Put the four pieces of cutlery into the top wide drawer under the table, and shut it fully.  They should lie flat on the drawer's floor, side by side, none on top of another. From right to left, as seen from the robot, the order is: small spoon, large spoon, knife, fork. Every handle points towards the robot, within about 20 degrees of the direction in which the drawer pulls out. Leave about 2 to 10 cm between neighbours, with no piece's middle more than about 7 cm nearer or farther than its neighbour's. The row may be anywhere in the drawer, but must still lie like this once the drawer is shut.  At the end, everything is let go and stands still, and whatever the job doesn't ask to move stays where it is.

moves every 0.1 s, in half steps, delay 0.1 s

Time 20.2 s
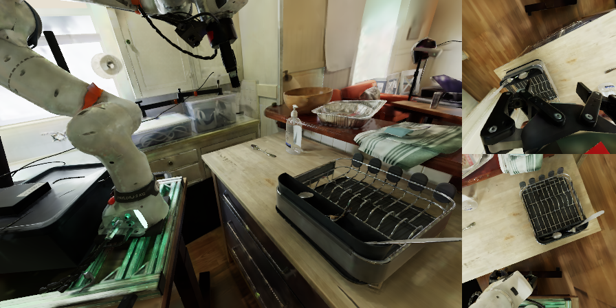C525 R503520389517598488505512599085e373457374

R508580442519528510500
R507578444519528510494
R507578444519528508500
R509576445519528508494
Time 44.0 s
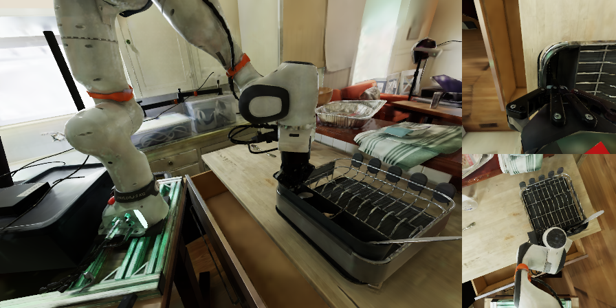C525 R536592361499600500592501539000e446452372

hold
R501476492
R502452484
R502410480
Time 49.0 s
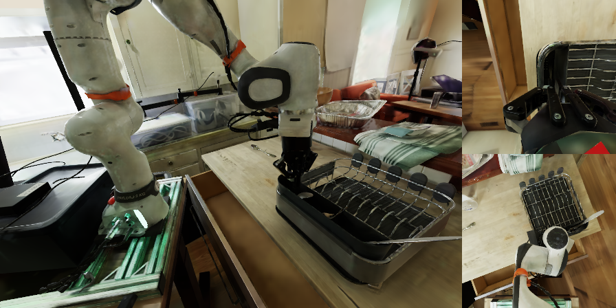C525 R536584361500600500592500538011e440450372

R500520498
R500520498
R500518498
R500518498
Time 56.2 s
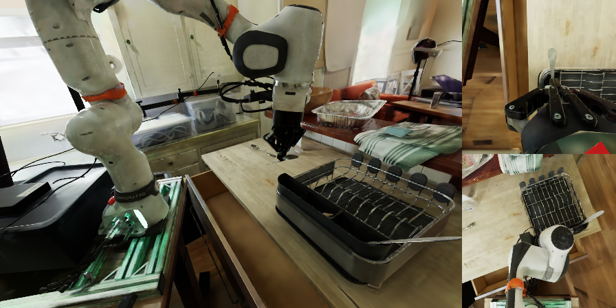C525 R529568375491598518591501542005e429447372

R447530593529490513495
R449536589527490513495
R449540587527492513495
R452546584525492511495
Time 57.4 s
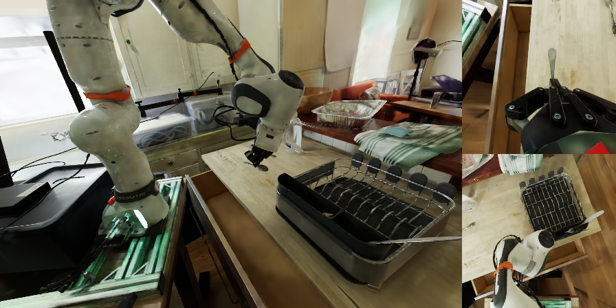C525 R512590407475587543588502548005e442450377

R472572562516500504495
R472572562516500504495
R472572562516500504495
R472572564514498503495
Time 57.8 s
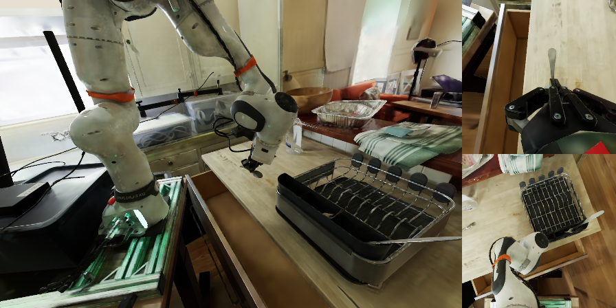C525 R508601416472583548588502548005e451454380

R474570564514498503495
R480570558514500501495
R489570553514500501495
R498562536510500499495
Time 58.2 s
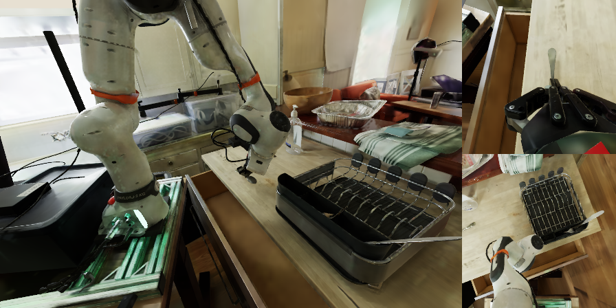C525 R503612423469580552588502548005e459459383

R504554524508500499495
R508534517506500499539
R511516513506500497539
R511502513504502496537
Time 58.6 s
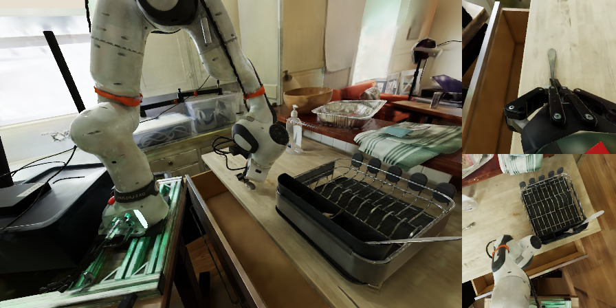C525 R502620426468578553587503549011e465464385

R509496513504502496528
R507494511504502496519
R505494511504502496510
R503496508
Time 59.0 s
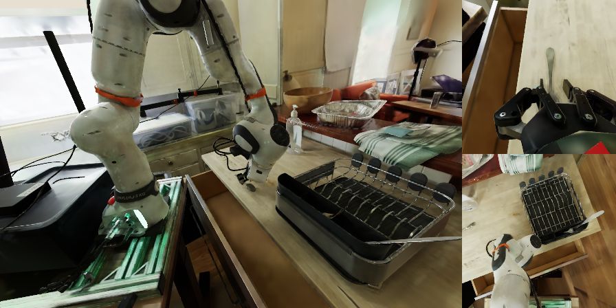C525 R503620426468578554588502548044e466465385

R502496504
hold
hold
hold
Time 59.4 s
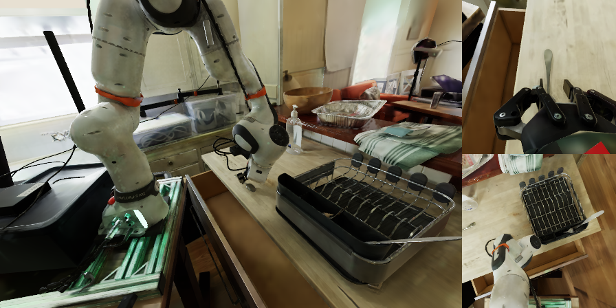C525 R503620427470578555588501548044e466465385

hold
hold
hold
R493488509487502493500
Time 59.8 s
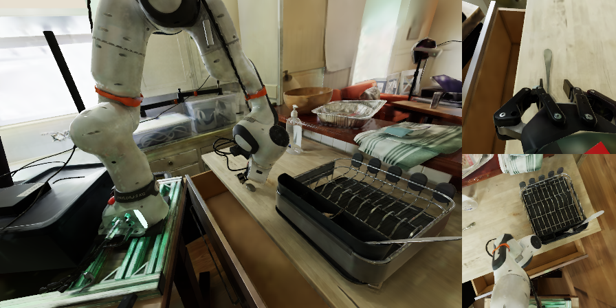C525 R503620427470578555588500548044e466465385

R486478517473504485500
R479472526462504480500
R471466531456506480500
R469470531452504477500
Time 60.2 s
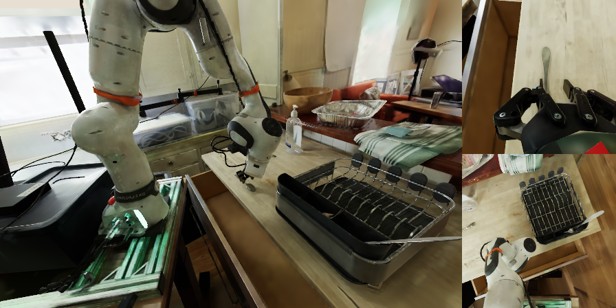C525 R504619429477585546588499547044e462462388

R470476523450502477500
R472484517450502477500
R474490516452502477500
R479494512454502477505
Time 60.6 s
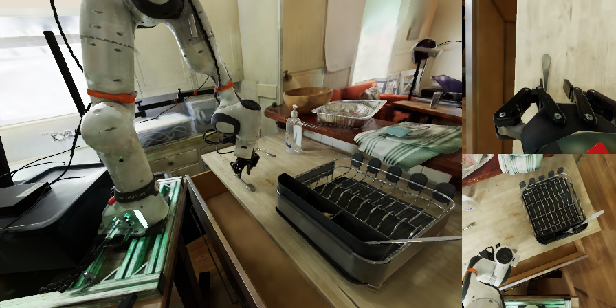C525 R501617434488596524588500547044e452458395

R481494512454502477505
R483494514454504475506
R484494517454504475500
R484496519456504474500
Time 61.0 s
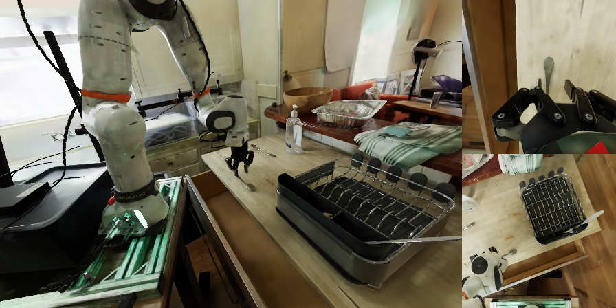C525 R498616436499600501588501547050e444457404

R489500513458504478500
R495504506464504482500
R508508503467502485500
R518510502469502485500
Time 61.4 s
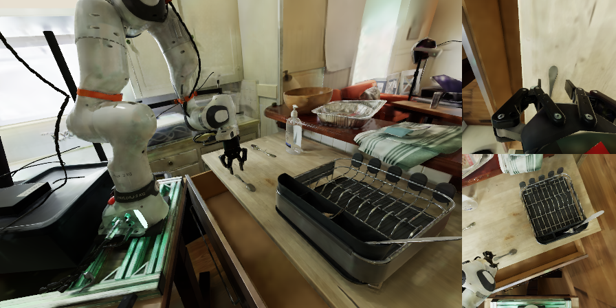C525 R493616439508598484588500547051e435458412

R520512500470502483500
R520510502473502485500
R520506502479500488500
R522502500485500490500
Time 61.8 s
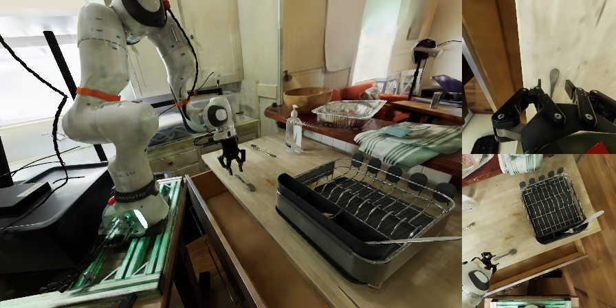C525 R493618440513596474589501546051e431460418

R524496496489500493500
R523494494491500493500
R520492496491500493500
R518492498491500493500
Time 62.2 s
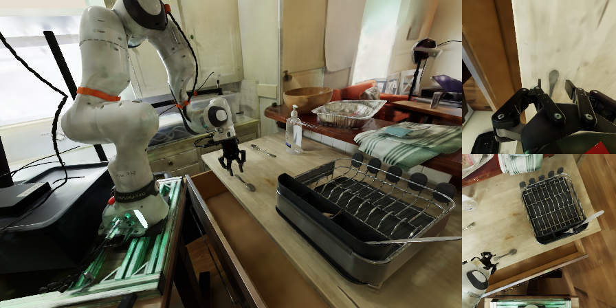C525 R494619440514595472589501546051e430462421

R514494501492500495500
R508498503
R504500500
hold
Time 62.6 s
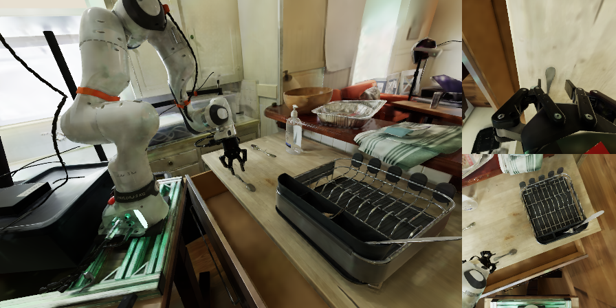C525 R495618440516594468589500546051e429462422

hold
hold
hold
hold
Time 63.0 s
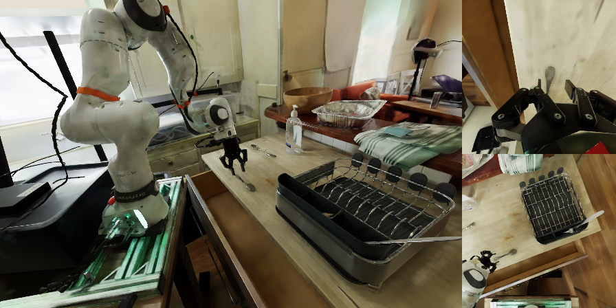C525 R496618440517593468589500546051e429463423

hold
R498504500
R498510498
R498514498
R498520498
R498524498502498500500
R498524500
R498524504
R497524506
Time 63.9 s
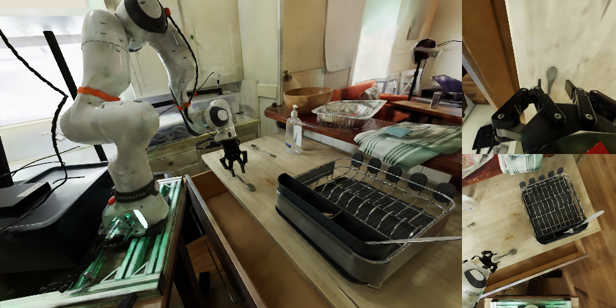C525 R496620438517593466588501547051e429464424

R499524506506500501500
R499524506506500503500
R499524506506500503500
R501524508506500501500
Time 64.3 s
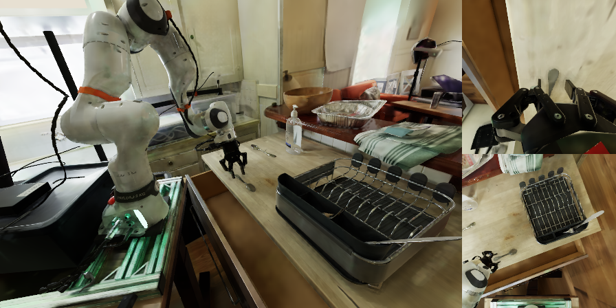C525 R495622438517592466588501547051e430465426

R501524510506500501500
R501524510506500501500
R500500500500500500500
hold
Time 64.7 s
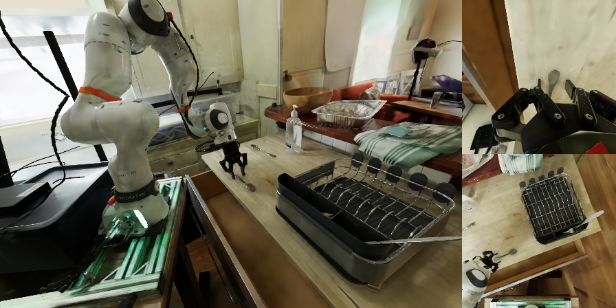C525 R495623438517593466588501548051e430466426

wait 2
R500498500500500500487
R500494500500500500487
R500494500500500500460
R498498500500500500461
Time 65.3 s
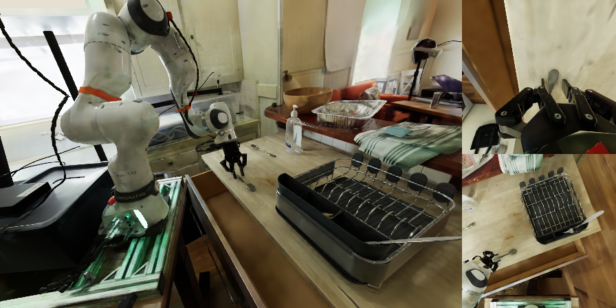C525 R496622438518592466588501548038e430465426

R498498500500500500462
R498498500500500500472
R498500500500500500482
R498500500500500500482
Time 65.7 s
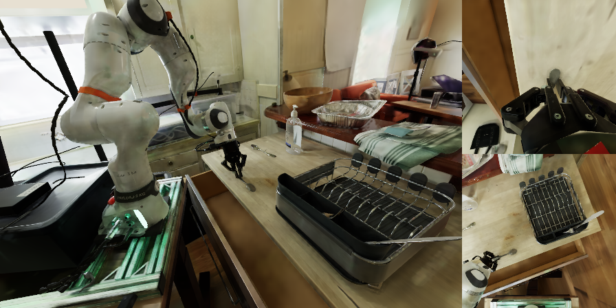C525 R496622438518592466588501548017e429465426

R498500500500500500482
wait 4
R498468498506500505490
R498438500513500507490
R496400502527500515490
R488372503540500522490
R480394500536500522490
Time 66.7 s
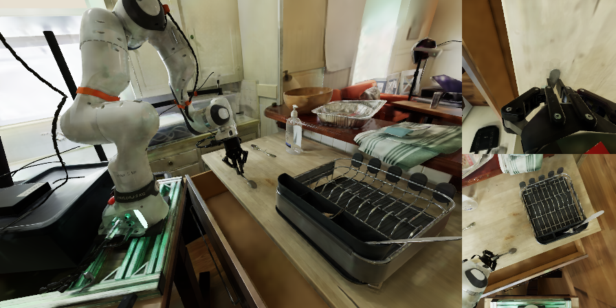C525 R498616439517594470588499547017e430461420

R476426496526498519490
R474460495517496512490
R480484496509496507490
R486496497506496505490
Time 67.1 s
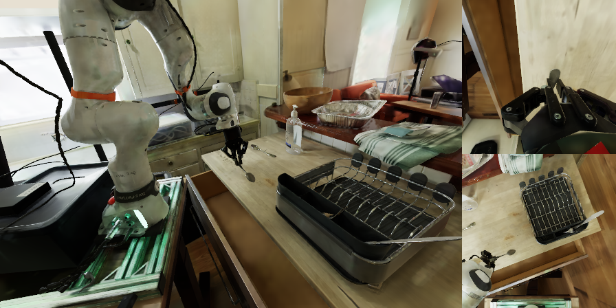C525 R496605439510598481589500545017e431452404

R494498497504496502490
hold
R500496504
R502496504
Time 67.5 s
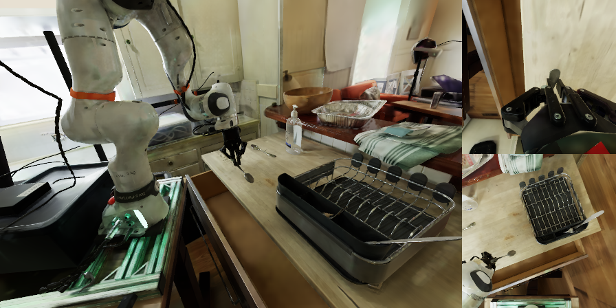C525 R495605438509598482588501547017e431452402

R500498504
hold
hold
hold
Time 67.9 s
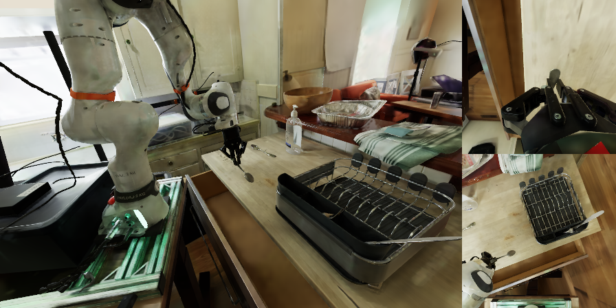C525 R495604438509598483588500547017e432451401

hold
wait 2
R503502472500498504490
R502502442501496508490
R502502418501494512490
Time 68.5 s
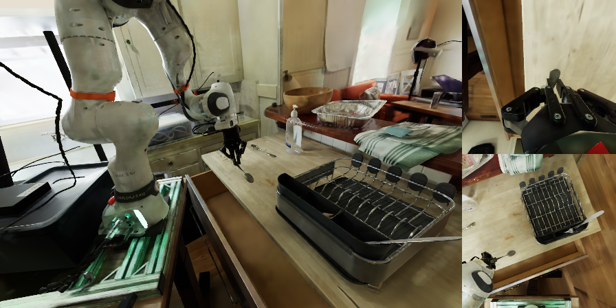C525 R495605437508598483588501548017e432451400

R501498406503492514490
R499494403505492515490
R497492405507492515490
R495492407507492515490
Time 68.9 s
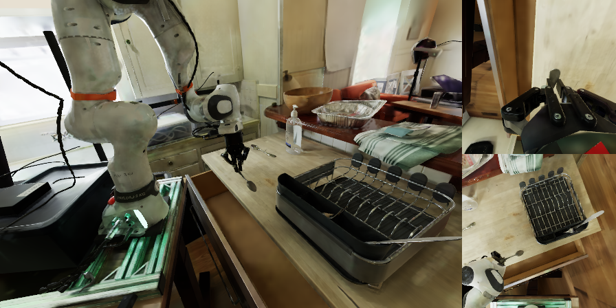C525 R496606423502599483586506550017e434450394

R493494407506490517490
R493494407504490517490
R493496405504490517490
R493494405504492517490
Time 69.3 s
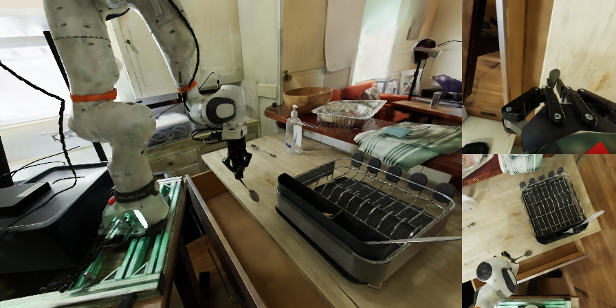C525 R496606409497599486583511555017e435449387

R494494403502492518490
R494494403502492518490
R493494405502492518490
R493494405504492519490
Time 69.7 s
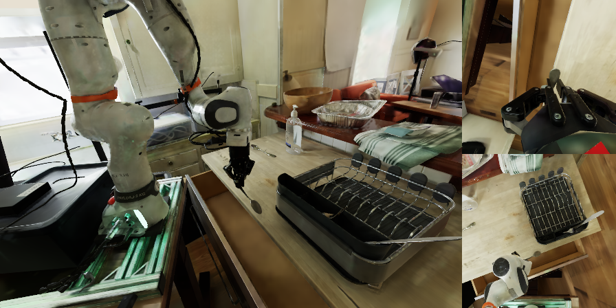C525 R496606395490599487580516559017e436448381

R493496405504494519490
R495500405504492519490
R497504407504492517490
R500522414505488515490
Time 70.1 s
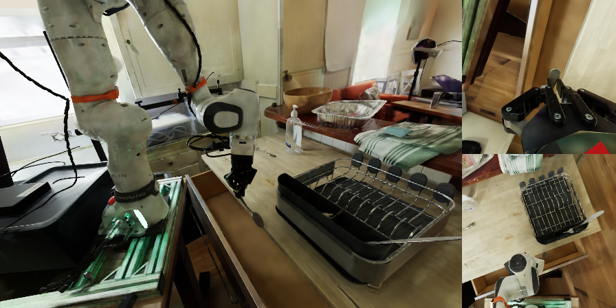C525 R495606381484598488575520563017e436448378

R504540414503486510490
R509562425501482506490
R517580429498478500490
R518592437496476498490
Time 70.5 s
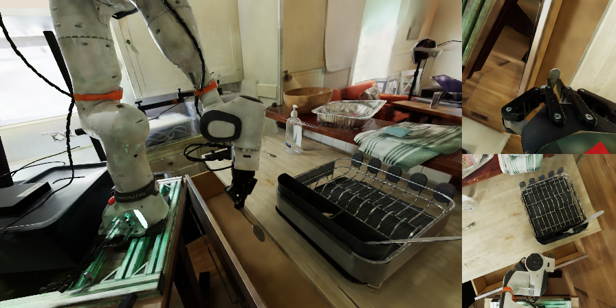C525 R494610372481598494570518569017e441450381

R518600441496474498490
R517604445498472498490
R519604448502468496490
R523596454504462496490
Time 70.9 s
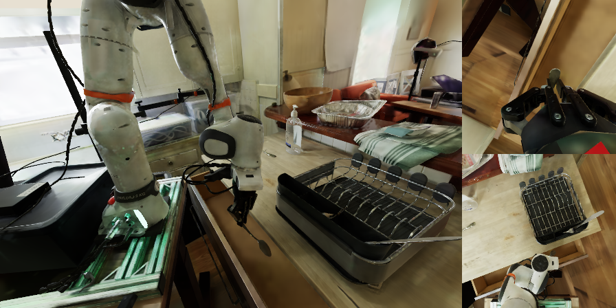C525 R495623365485599493561515578017e455457388

R522588460506456497490
R523576468506452497490
R523568474507448495490
R522562480509448495490
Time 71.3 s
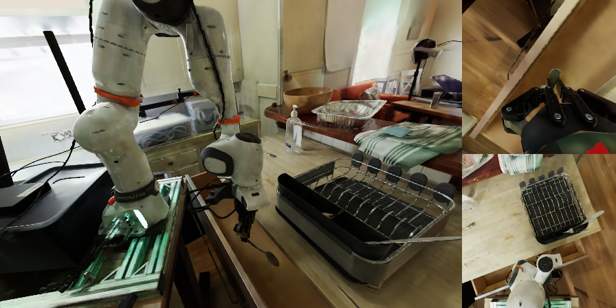C525 R497633359490599493542510590017e467465381

R520560482508446497490
R518560480508446497490
R518560480506446497490
R516564481506446497490
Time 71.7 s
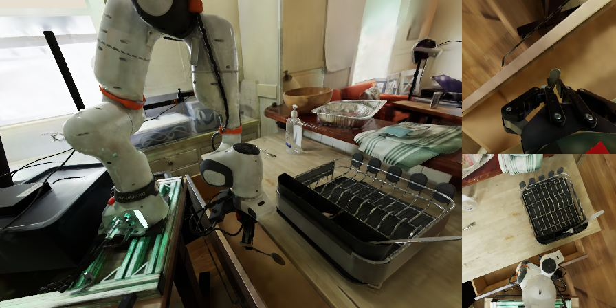C525 R500639356495600495516506599017e473471372

R516566483508446497490
R515574487508444497490
R513580487508444497490
R511590489506448499490
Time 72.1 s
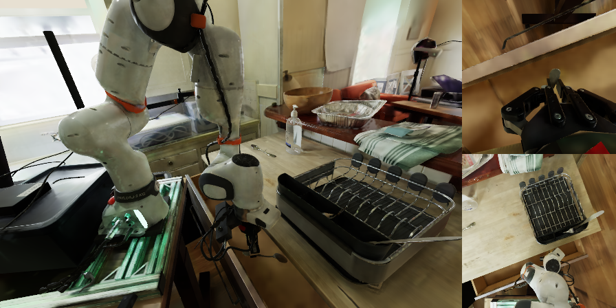C525 R502645354499600498488502599017e477477363

R509594495504456500490
R506590499502464500490
R506582503500472502490
R504572500500478502490
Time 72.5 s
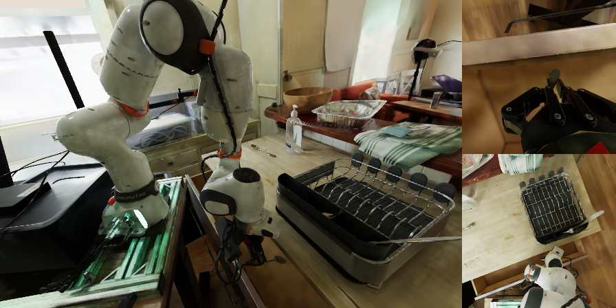C525 R503654353500600500467500594017e482485357

R502564496500484502490
R501554494498486502490
R497550492498488502490
R495544491498490502490
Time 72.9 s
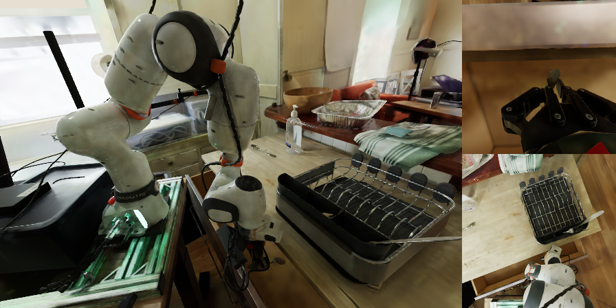C525 R504660354501600501459499591017e486492356

R495542491498494502490
R495542491
R495540491
R493534491498496504516
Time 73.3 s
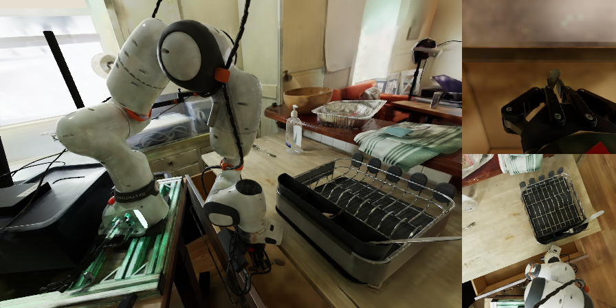C525 R504663354501600501457499591017e487495355

R493530491498496504516
R493526491498496504516
R493522491498498504509
R491522491
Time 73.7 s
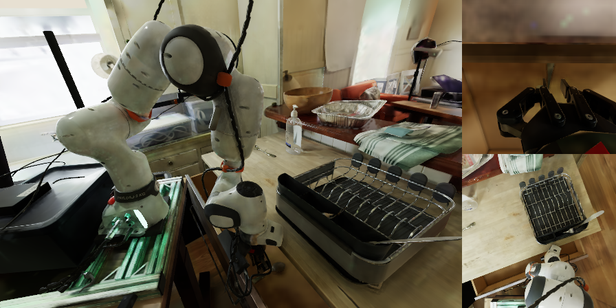C525 R504665354501600501457499590033e488497355

R491522491
R491520493
R494516495
R498508500
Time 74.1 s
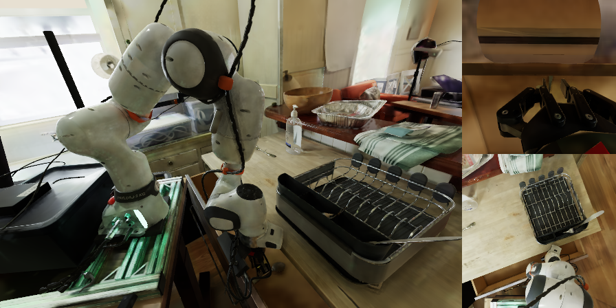C525 R503667353500600501457499590034e488498355

hold
hold
R500496502
R498496500
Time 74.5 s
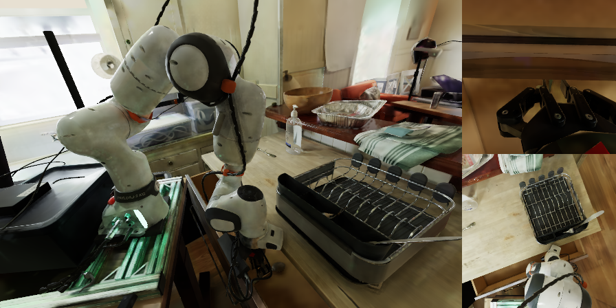C525 R503668353500600500456500590034e489499356

R498496500
R498496500
R498496500
R498496500
R498496500
R498496500
R500496500
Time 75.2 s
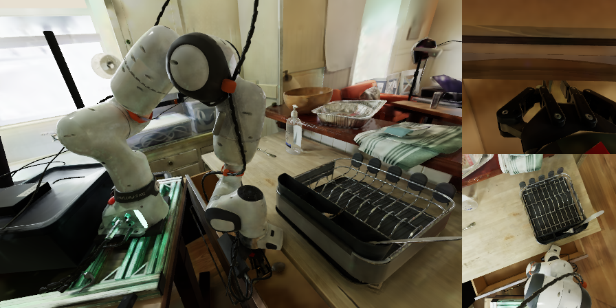C525 R503668353499600500456500590034e489499356

R500496500
R500496500
R500496500
hold
hold
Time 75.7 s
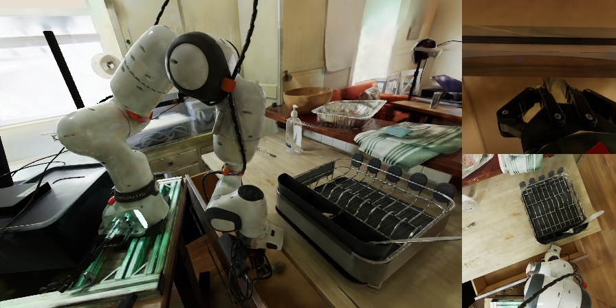C525 R503668353499600500456500590034e489499356

hold
R496498502
R496498502
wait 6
R502454500
R502406500500498498500
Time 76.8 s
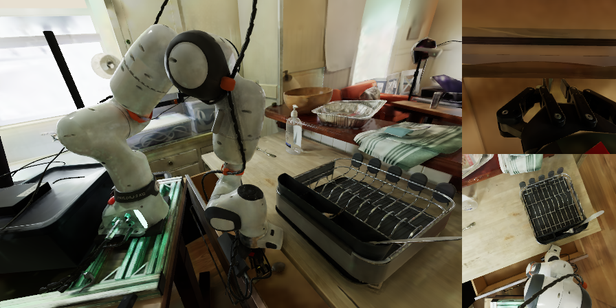C525 R503667353499600500456500590034e488497356

R500362500
R496332502
R494318503502496498500
R493314507505496494500
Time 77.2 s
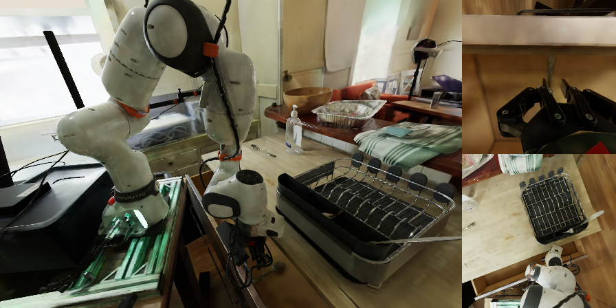C525 R505652352500600500457501590034e480483358

R490318517505490492500
R487322525505486490500
R478358544499474494500
R470392561494464499500
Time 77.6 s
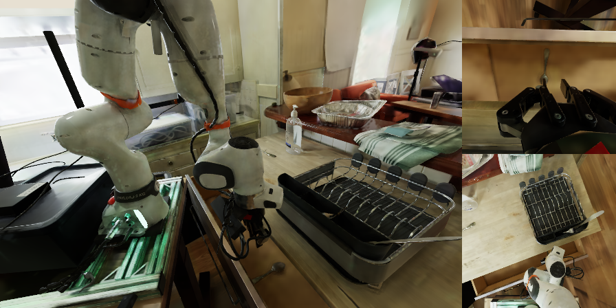C525 R505627355504600503454500589034e462463360

R473434552492466501500
R473460568489462505507
R477474574487460507507
R476480582485456509508
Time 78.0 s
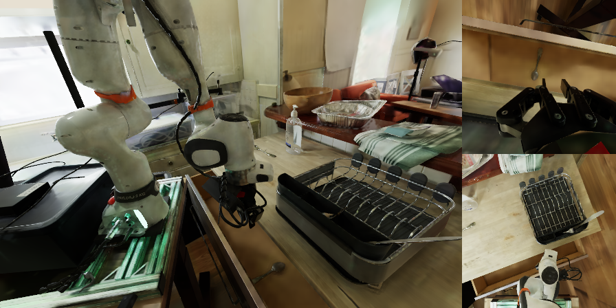C525 R500617363502600500440502580038e448453367

R477480590485454509500
R479478590483452508505
R479476586483452508500
R482476585483454508505
